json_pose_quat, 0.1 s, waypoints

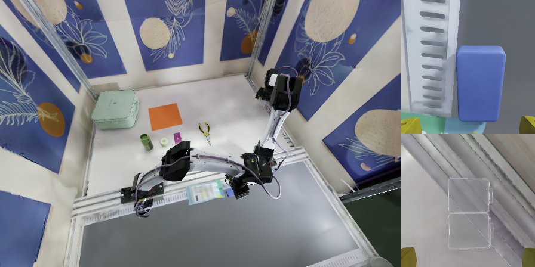R 396 -528 48, 29 -26 -92, -66 -75 1, 63. L -103 -121 54, 1 2 -100, -99 -12 -1, 59. Camera -272 89 813, 55 -14 -83, -25 -97 1
{"right": {"position": [0.396, -0.528, 0.048], "rotation": [0.073, 0.917, -0.348, 0.183], "gripper": 0.063}, "left": {"position": [-0.103, -0.121, 0.054], "rotation": [0.012, -0.748, 0.663, 0.002], "gripper": 0.059}}

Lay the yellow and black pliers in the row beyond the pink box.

{"right": {"position": [0.403, -0.533, 0.039], "rotation": [0.072, 0.918, -0.345, 0.183], "gripper": 0.064}, "left": {"position": [-0.107, -0.122, 0.042], "rotation": [0.008, -0.745, 0.667, 0.002], "gripper": 0.061}}
